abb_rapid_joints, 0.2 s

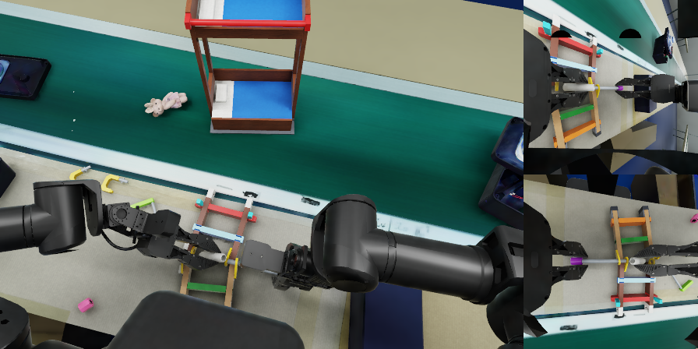R joints -71 -43 86 -136 -82 78 -10, 246 -55 37, -1 23 -97, 100 3 0, 20. L joints -50 84 -87 -134 35 15 -28, 241 105 48, 3 -71 -70, -100 -3 -1, 19. Camera 126 -43 881, 38 10 -92, 25 -97 0
T_ROB_R: MoveAbsJ [-70.9,-43.3,86.3,-136.1,-82.0,77.5,-10.3], vmax, fine, tool0;
T_ROB_R: g_MoveTo 19.9;
T_ROB_L: MoveAbsJ [-50.5,83.7,-86.7,-133.8,35.2,14.9,-28.4], vmax, fine, tool0;
T_ROB_L: g_MoveTo 19.0;

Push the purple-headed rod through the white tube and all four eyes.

T_ROB_R: MoveAbsJ [-73.5,-41.6,88.2,-135.4,-83.7,75.2,-11.0], vmax, fine, tool0;
T_ROB_R: g_MoveTo 0.0;
T_ROB_L: MoveAbsJ [-50.3,83.6,-86.9,-133.6,35.0,14.8,-28.5], vmax, fine, tool0;
T_ROB_L: g_MoveTo 0.0;
